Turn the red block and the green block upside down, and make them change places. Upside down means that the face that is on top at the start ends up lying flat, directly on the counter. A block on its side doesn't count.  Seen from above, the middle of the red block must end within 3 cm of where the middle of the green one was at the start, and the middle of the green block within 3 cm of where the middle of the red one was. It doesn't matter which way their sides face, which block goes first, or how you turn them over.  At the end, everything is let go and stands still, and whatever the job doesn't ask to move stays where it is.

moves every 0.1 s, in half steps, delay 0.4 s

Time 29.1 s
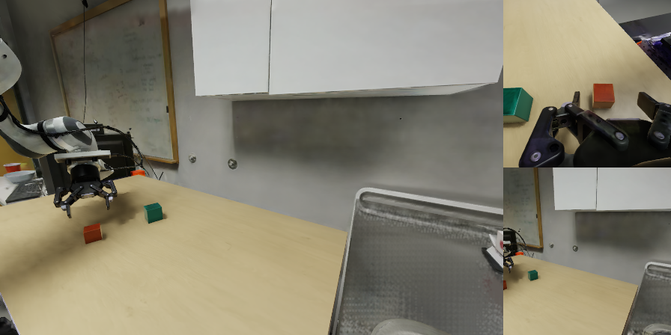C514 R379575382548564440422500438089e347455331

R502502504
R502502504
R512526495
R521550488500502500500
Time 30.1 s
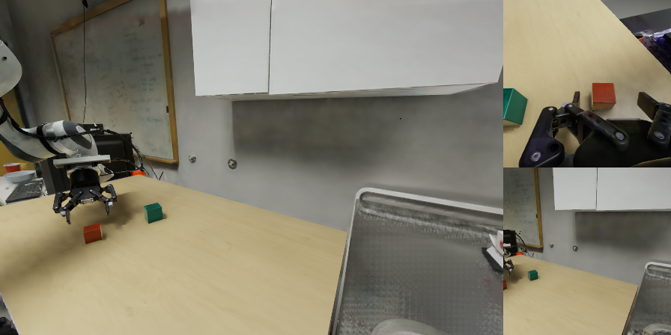C514 R380580380546565440421500439089e347455331

R516512503500498496460
R516506505500498496460
R516504505500496498460
R516504505500496498460
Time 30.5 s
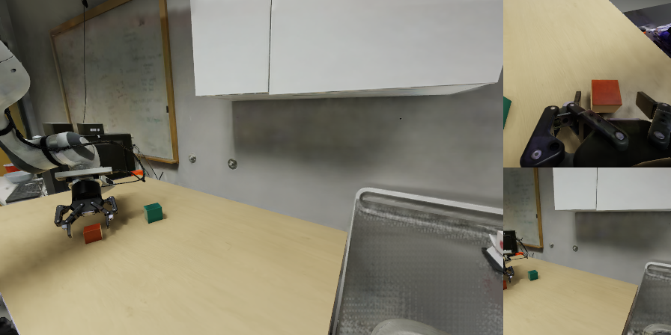C514 R382588377545565439420499440080e348457334

R514486505500496498460
R510468505498498498461
R512450505511498509461
R516430505523498518461
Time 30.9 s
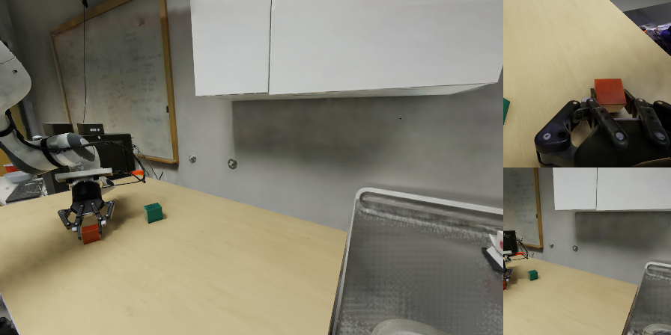C514 R382588377545565439420500440042e348458335

R514436501521498518490
R509450489515498515490
R499470484507498512490
R489488487501496508490
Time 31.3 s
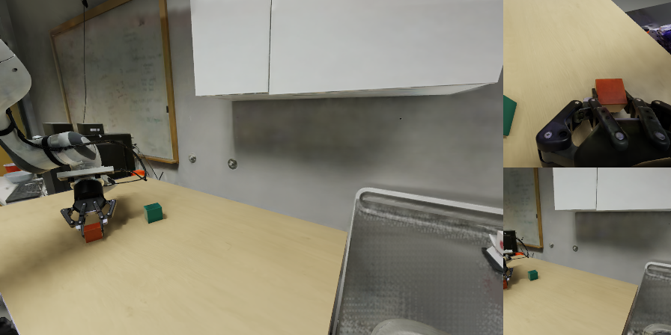C514 R384586378546566441420501440040e349456333

R487498491499496508490
R489498493499496508490
R492496497498498506490
R496494498
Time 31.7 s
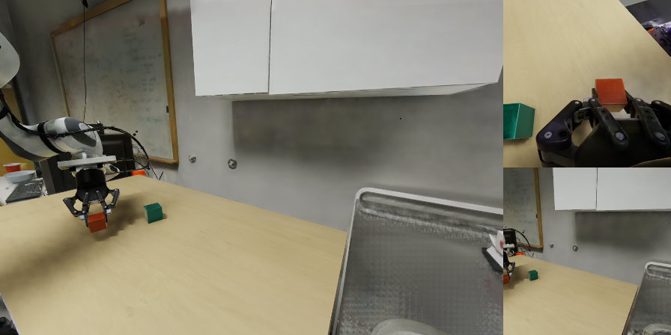C514 R387579378542573447420503440040e351451325

R498494498
R500496498
hold
hold
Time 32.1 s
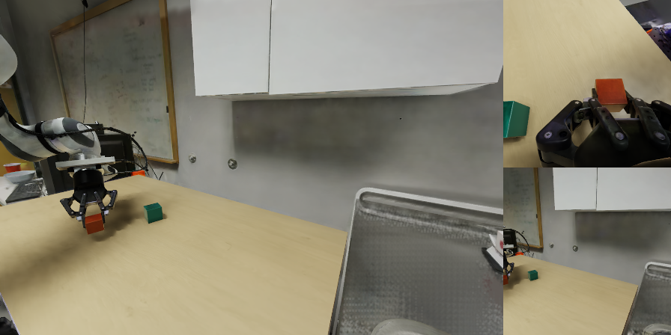C514 R386580378542574447421501439040e351450324

hold
hold
hold
R512498501513500509490
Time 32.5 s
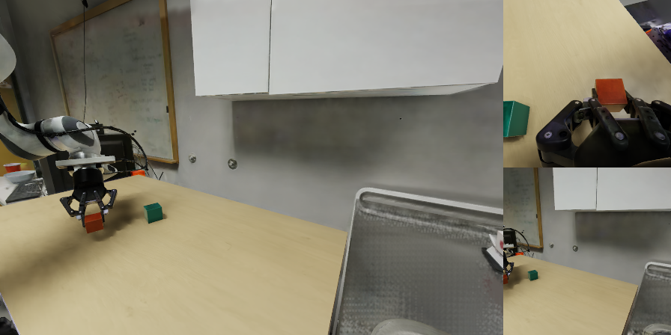C514 R386579378541574447421500439040e351450323

R524498502526500520490
R540496501538500529490
R554490496543500533490
R558486494545500533490
R554488492547498533490
R550490494547498533490
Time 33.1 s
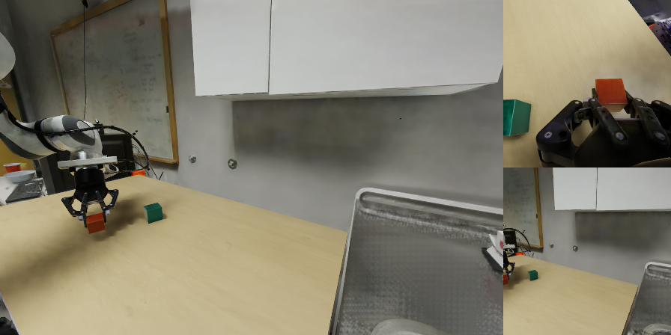C514 R387580379536580452421499439040e352448320

R548494496547498533490
R550496498545498533490
R552498500545496533490
R554500502544496531490
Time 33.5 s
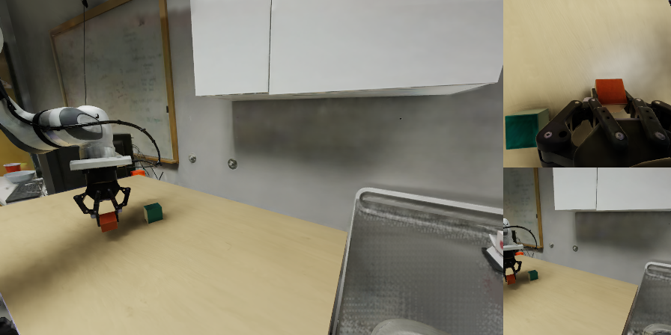C514 R395579379523592468420499440040e356443310

R556502502544496531490
R556502504544496529490
R559504506544496529490
R561508508544496527490
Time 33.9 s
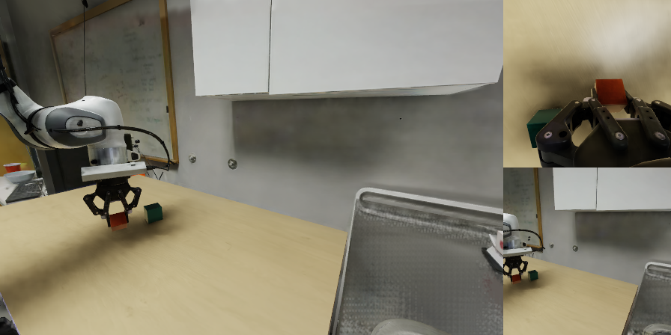C514 R404579379502600494420498440040e359441301

R563514509542496527490
R563522511540496529490
R563524515541494533490
R562528520536494529490
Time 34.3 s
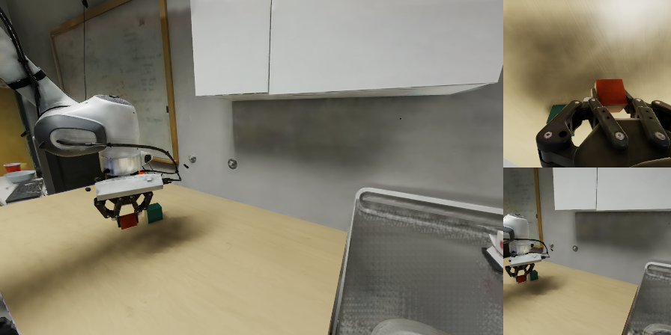C514 R411578379484597519421499439040e361441299

R558532520530494526490
R548536521521494518490
R536536521517494515490
R524534520511494509490
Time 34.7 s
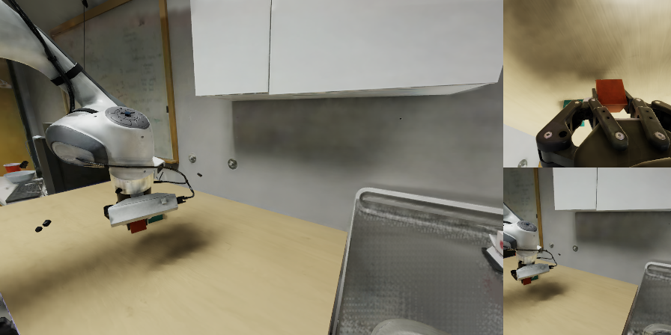C514 R418579378470587540420500440040e367443301

R515532519506494506490
R511524517502494504490
R507522516
R505522514
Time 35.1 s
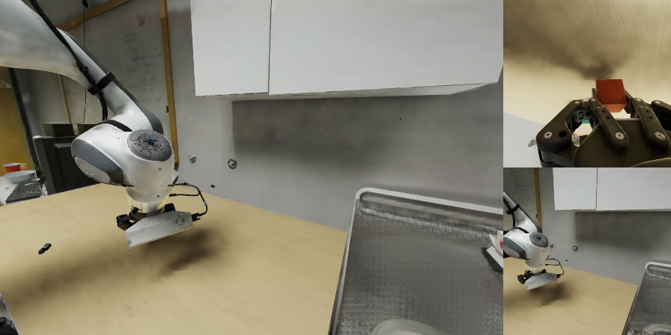C514 R425583378463578550420501440040e374447307

R505524512
R505526512
R505524512
R505518512
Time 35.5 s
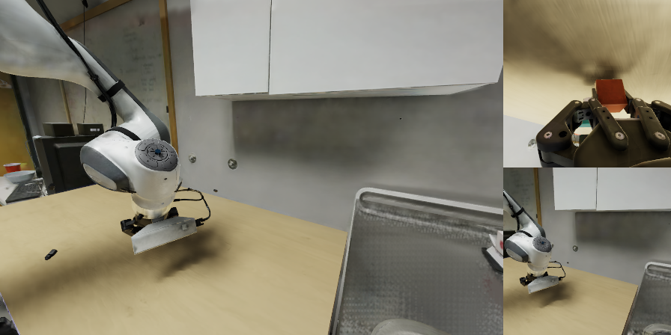C514 R426586379462578550421501439040e377449309

R507514512
R507510512
R507510512
R505510512
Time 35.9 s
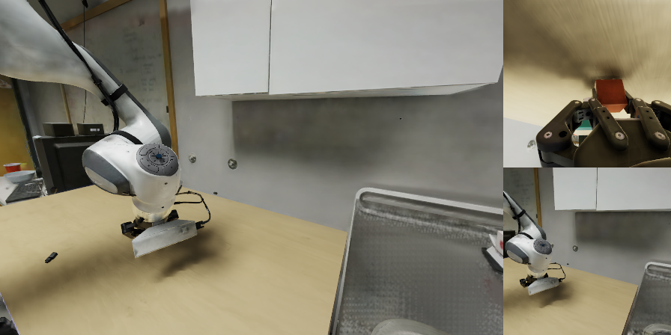C514 R425588379461577550421500439040e378449310

R505510510
R502508506
R502506504
R502506500
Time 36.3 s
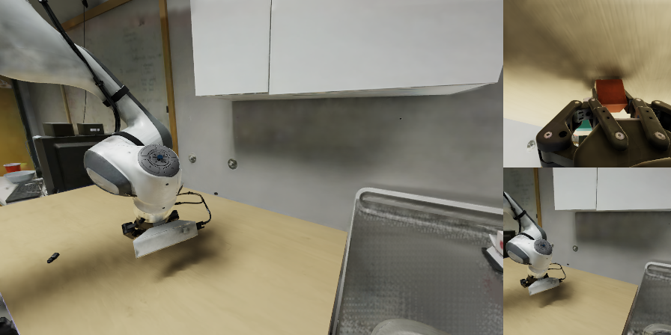C514 R426588379461577550421500438040e378450311

R500506498
R500506498
R500506498
R500504498500500500540
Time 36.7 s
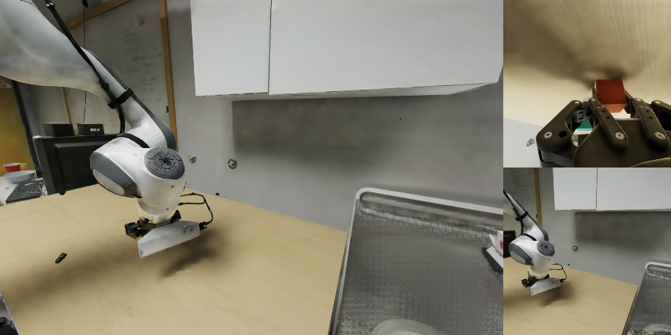C514 R426588381460576550422500437040e380451312

R500502498498500500540
R500500498498500500540
R500496498500502500540
R500476502500502498531
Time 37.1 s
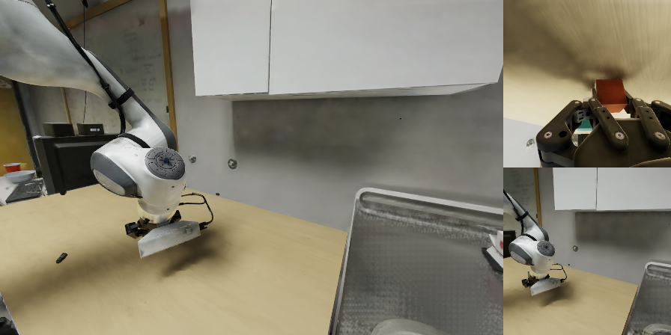C514 R426588381459576550422500437040e380451312

R500458506500502498521
R495444520500502498511
R486434533
R475432544
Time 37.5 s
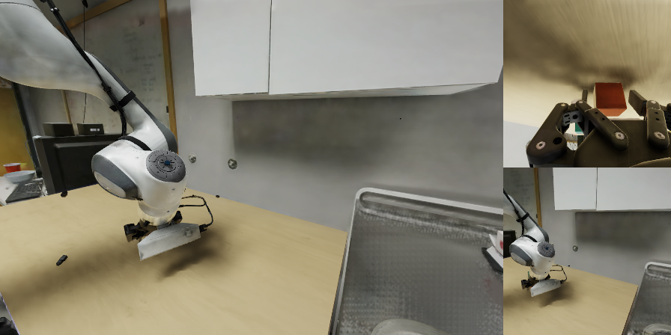C514 R426590380459576550422499437073e380452313

R465434549
R464442551
R464448551
R469454548
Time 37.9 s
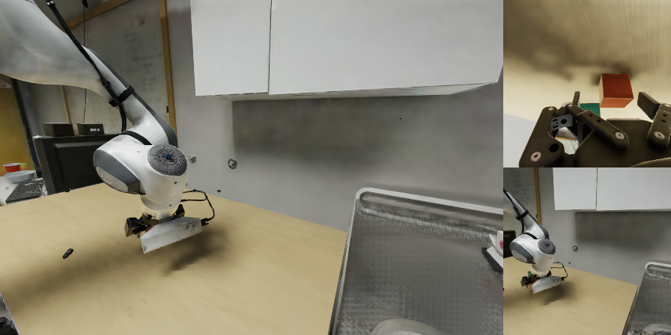C514 R427586384460576551422501437089e379451312

R471460548494502498500
R477466542494502496500
R481470538494502496500
R486474529494504496500
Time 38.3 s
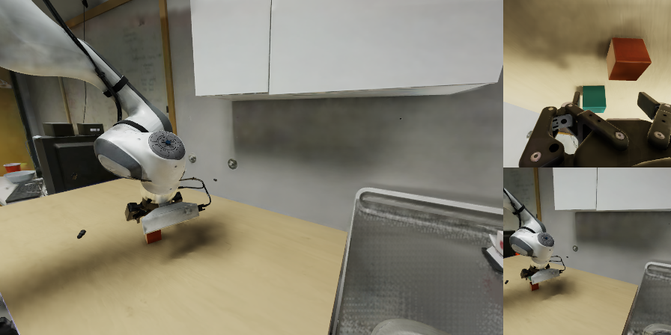C514 R422580393458575552423501437089e376449312

R488476523494504496500
R491480519494504496500
R491482517494504496500
R495484510494504496500
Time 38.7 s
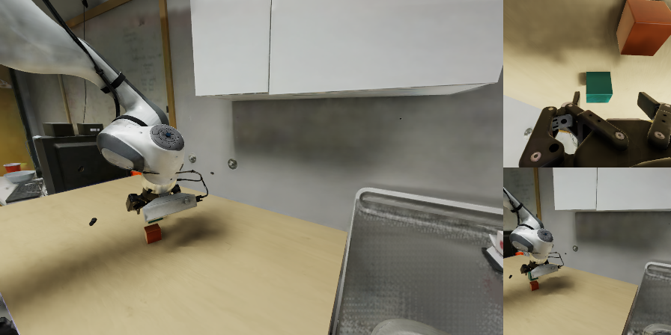C514 R418577400457575551423501436089e374449313

R495486510494504496500
R497488510494504496500
R495488512494506496500
R495490516494506496500
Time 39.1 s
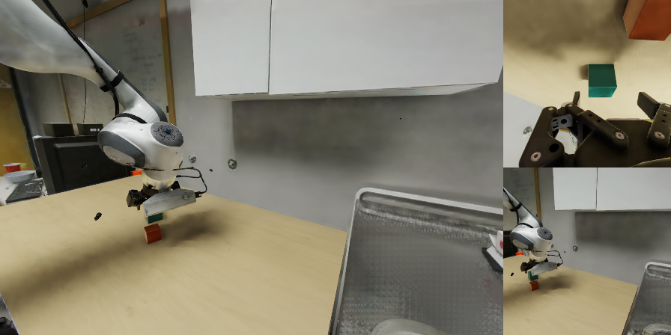C514 R416575404457574551424501435089e374449314

R497492512494506496500
R499492508494506496500
R500492504494506496500
R502492502494506496500
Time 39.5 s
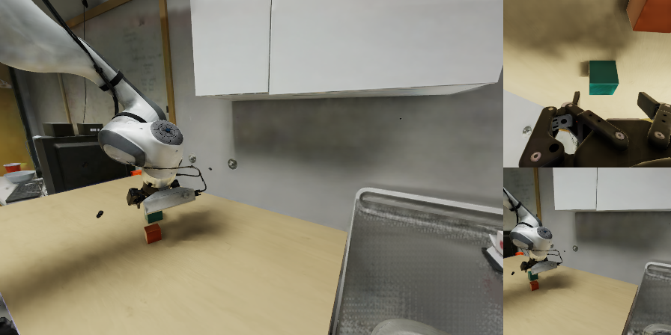C514 R415575405457575551424501435089e373449314

R502492502494504498500
R502492502494504498500
R500492500494504498500
R500494498
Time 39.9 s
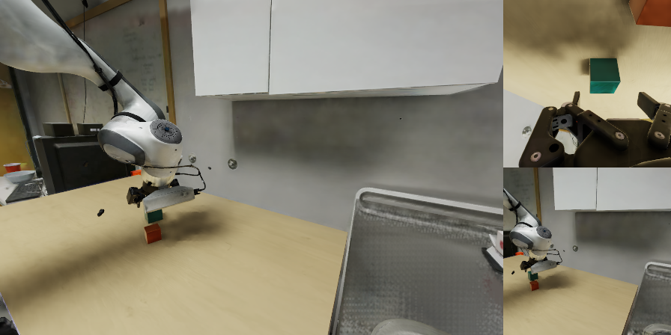C514 R415575406457575551424501435089e373449314

R500494496
R500494494
R500492494
R500494494
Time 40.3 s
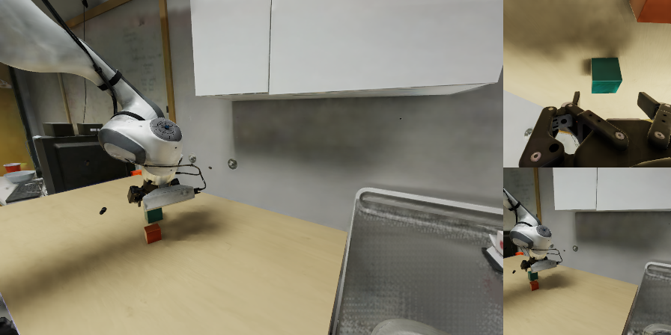C514 R415575407459576550423500437089e373449314

R498496494
R496500494
R494502494
R494502496
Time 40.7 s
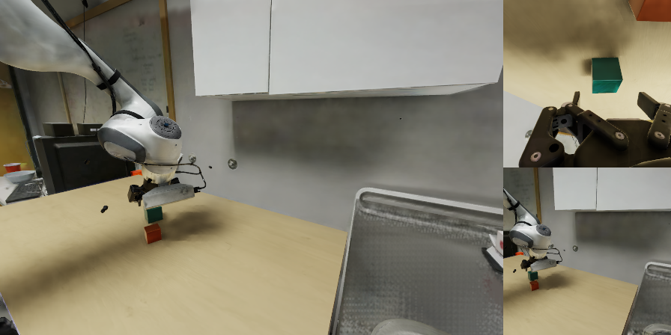C514 R415574407459577550422499437089e372449314

R496500498
hold
hold
hold
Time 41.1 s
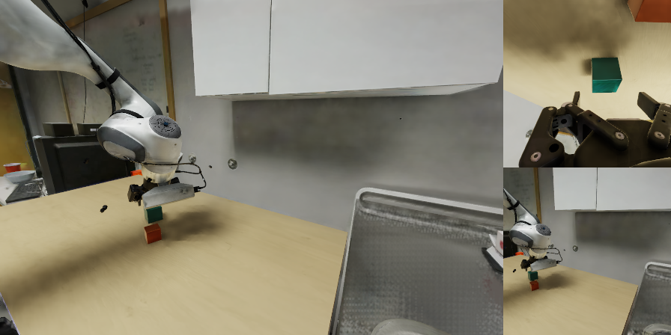C514 R416574407459577550422499437089e372449314

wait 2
R491526511502494500500
R486550521502490500500
R482570527502490500500
R484584531502494500500
R493580535
R503570536
R508552533504500496460
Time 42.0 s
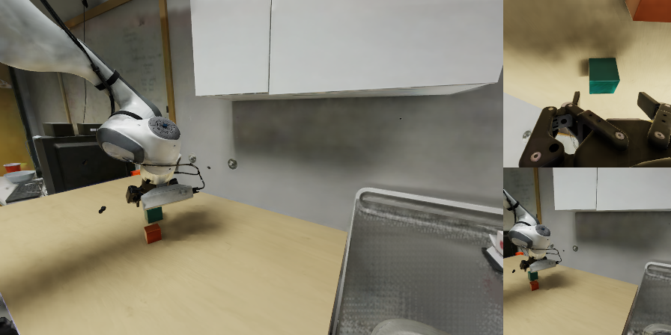C514 R413576407458577548423499436089e372449315

R512536531504500496460
R514524527506500496460
R514518525506500496460
R512516523506500498460
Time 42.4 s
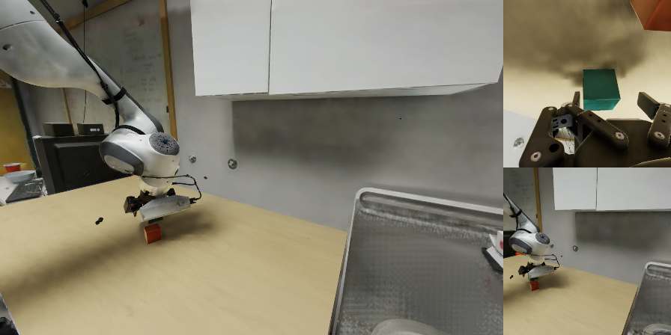C514 R410585408456577547425497434087e374453320

R512516521504500498460
R511500519504500498460
R511480515504500498460
R503460508491502489460
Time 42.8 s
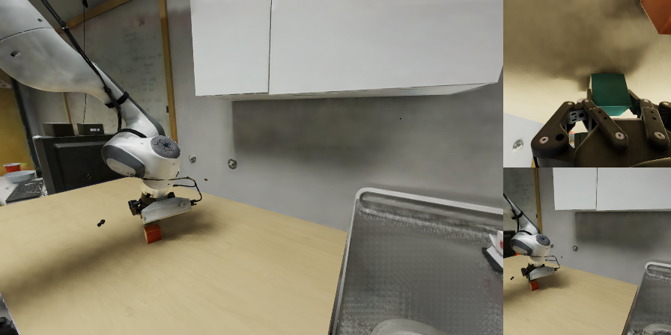C514 R410587409456577547425498434055e375454321

R494442498478502478490
R488446497479502482490
R484454497485502487490
R487472487492504495490
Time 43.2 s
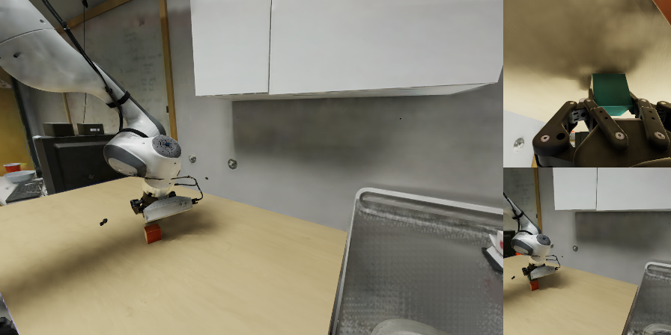C514 R411586411457577547425499434050e375454321

R498488476494504498490
R502496476496504500490
R503494480
R499492486
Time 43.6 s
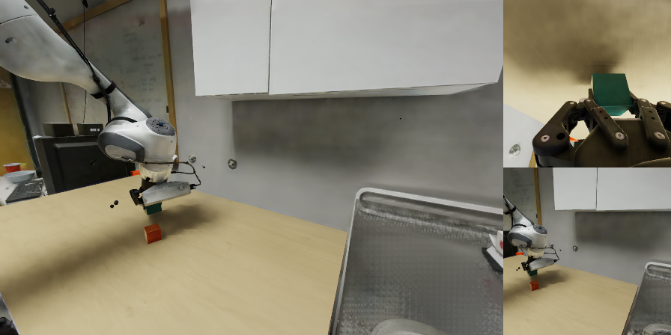C514 R410580414464584541426501433050e371451320

R495490492
R496490496
R498494500
R498500502
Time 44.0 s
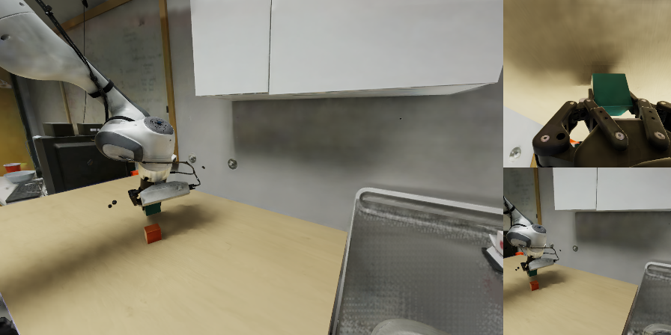C514 R410580411465584540425500434050e370450319

hold
R498504502
R500504504
R500504504
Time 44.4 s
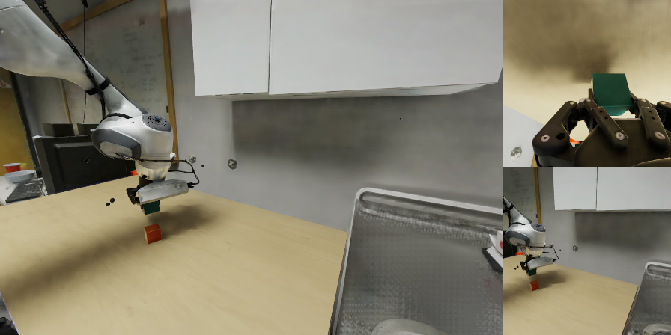C514 R410579410465585540425500434050e369449317

R500504504
R500504504
R502504504
R502504502
R502504502
R502504502
R502502502
R502502502
R502500504
R502500504
R502500504
R502498504
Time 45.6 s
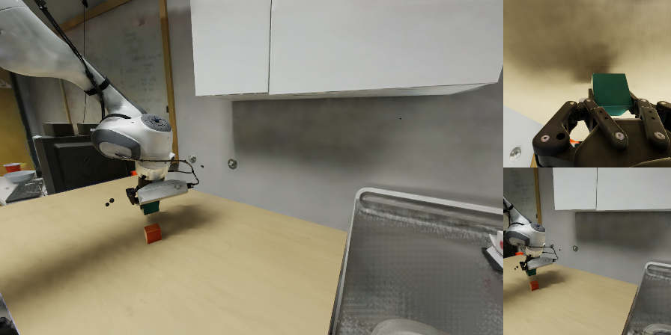C514 R409579410465585540425500434050e369449317

R494498498487500489490
R484496495474502478490
R467494490464502471490
R451486488461502467490
R446482478459502465490
R447480468459504465490
R453482461461504465490
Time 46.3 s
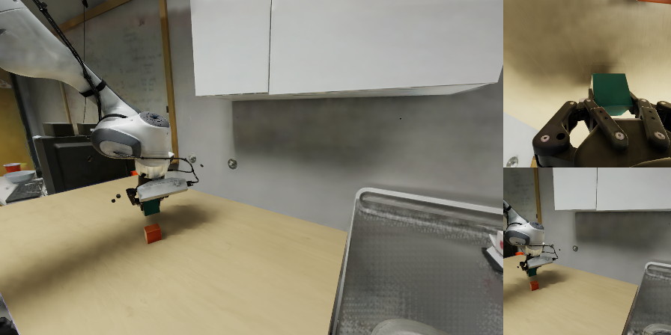C514 R410580410468588535425499434050e369449318

R455484457461506465490
R454488453459506467490
R456488451455506467490
R461488455455506465490
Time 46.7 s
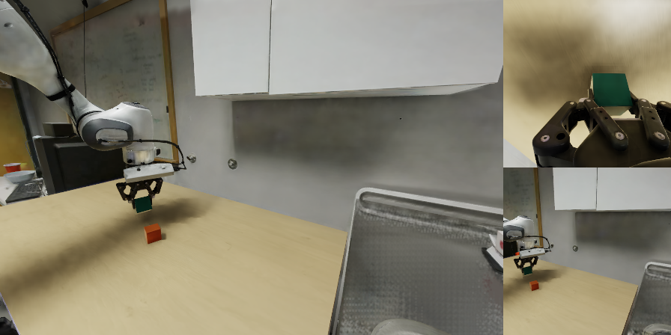C514 R403580411485598514425499434050e362448318

R465486460455506465490
R469490466453506463490
R474496470453506461490
R476502474453506459490
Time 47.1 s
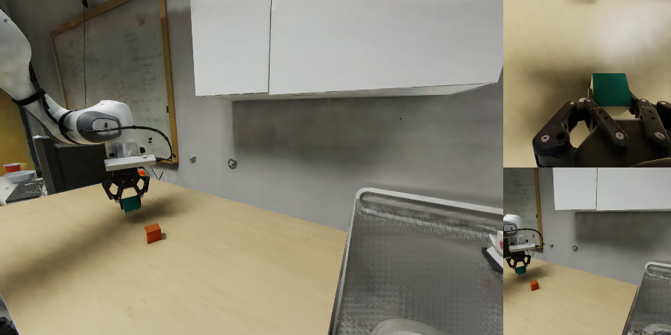C514 R393579407506600493425500434050e355448319

R476504476453506459490
R476506478453506457490
R476508480453506457490
R479510484457504461490
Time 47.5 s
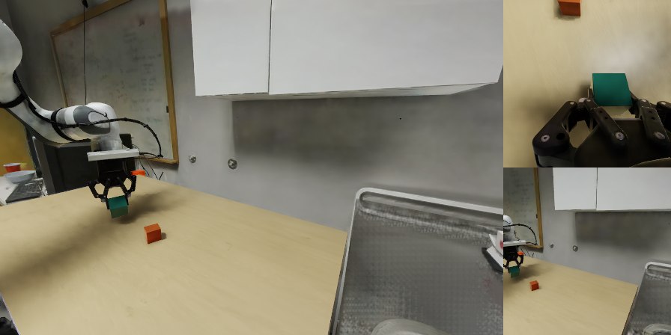C514 R386578403523593472424499435050e350450323

R481512485461504467490
R495506490474504476490
R501502490480504479490
R505500490485504483490
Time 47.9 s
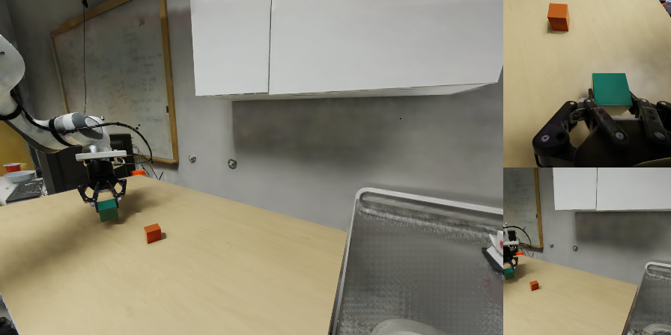C514 R379580399538580453423499436050e343456333

R507492487487504487490
R507494489489504489490
R507494489491504491490
R507492489493504490490
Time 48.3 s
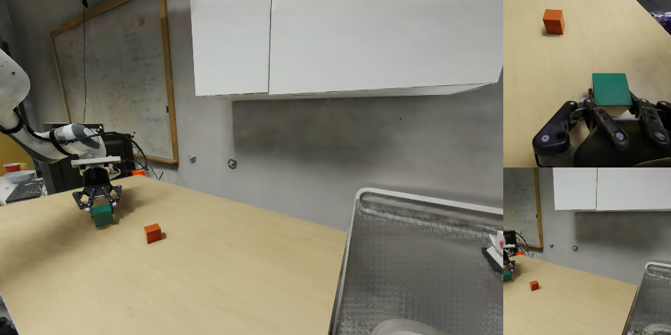C514 R375583399545570445423499436050e339464340

R507494487493504492490
R507498487495502492490
R507504487495502492490
R507510487495502492490
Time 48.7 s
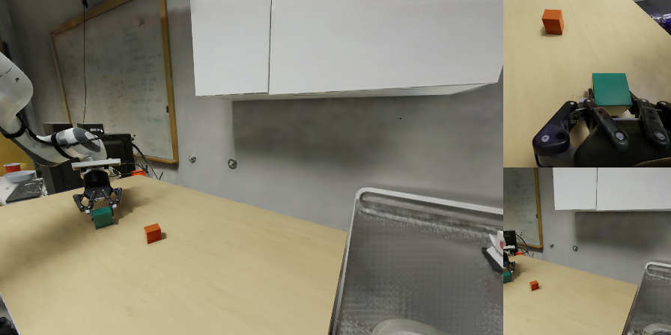C514 R375585399546567442423499436050e338467343

R507510487495504492490
R509510487496504494490
R509510487496504494490
R509510487496504494490
R509510487496504494490
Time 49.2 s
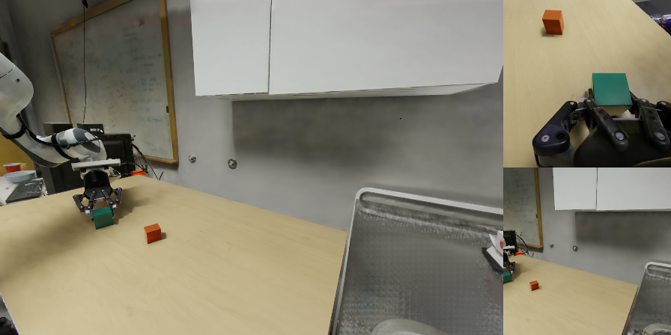C514 R375586399547567442423499436050e338467343

R509510487496504494490
R509510487496504494490
R509510487496504494490
R509508487496504494539
R509506487496504494539
R509504487496504494539
R507500489496504494530
R502480498498502494520
R496462506498502496510
R489434513
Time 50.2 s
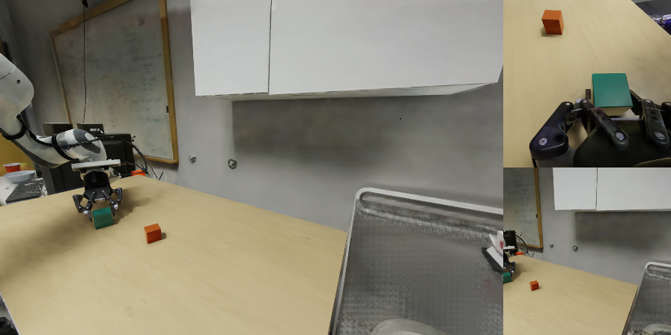C514 R375586398547566442423499437064e337468344

R483412515496504494500
R479396516496504496500
R477388516
R481394511
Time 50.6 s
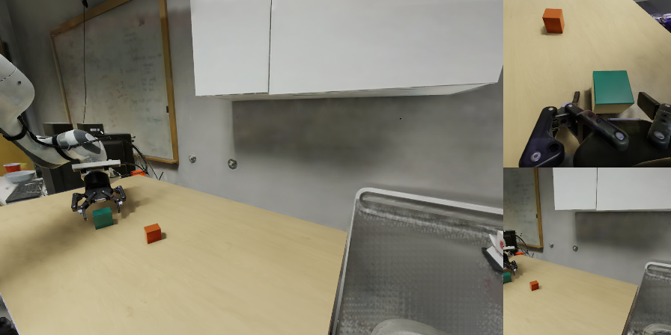C514 R375586400548566442423500436089e337468344

R484406507494500498500
R492434497492500501500
R497458490492500499500
R503474484492500499500
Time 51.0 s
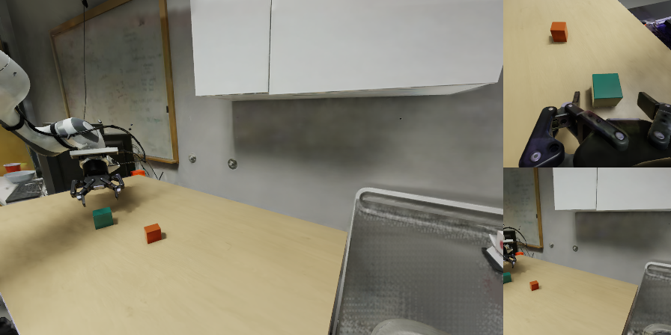C514 R371574405548566442422502437089e337467343

R505480482492500499500
R505480482492500499500
R505480482492500499500
R505484486494500500500
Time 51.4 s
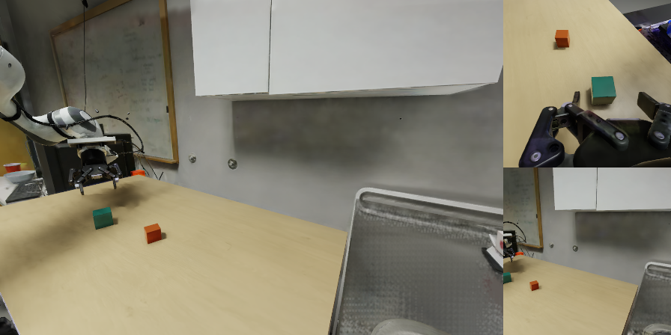C514 R369567408548566443422502437089e336466342

R505486490
R504490494
R504494496
R504496498
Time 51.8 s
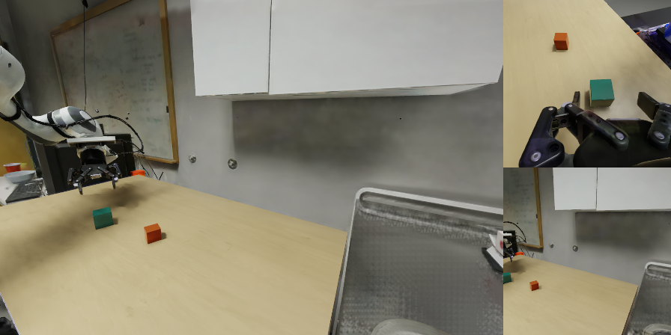C514 R369566406548565441422501438089e336466342

hold
R502502498
R502502498
R500504498
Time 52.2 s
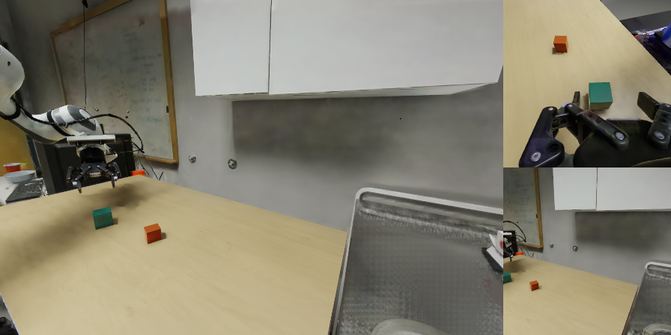C514 R369564406548564440422500438089e337465341

hold
hold
hold
hold
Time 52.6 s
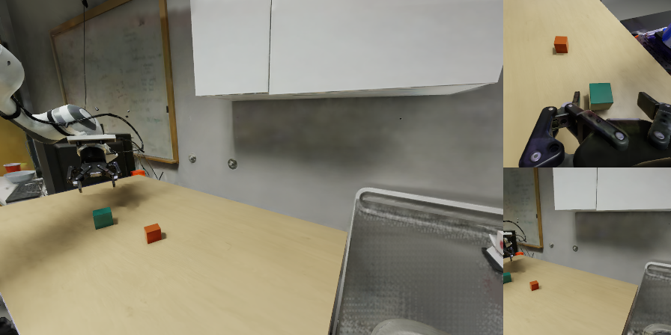C514 R370564406548564440422500438089e337465341

hold
hold
hold
hold
